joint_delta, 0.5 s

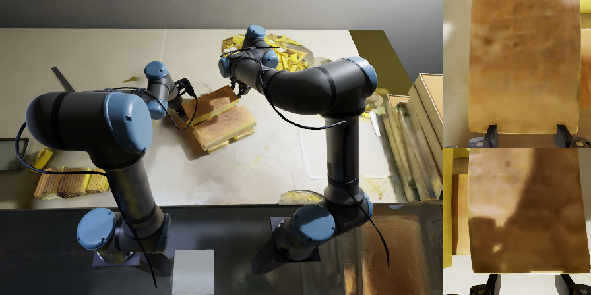R joints -68 -126 -81 -65 103 -98, 668 -131 67, -12 22 -97, 88 48 0, 58. L joints -92 -106 -117 -39 79 58, 532 111 65, 12 -22 -97, -88 -48 0, 58. Camera -187 -28 988, 51 -3 -86, -2 -100 2

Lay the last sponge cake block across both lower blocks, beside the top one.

R499496498502500500501 L501496497507501501501
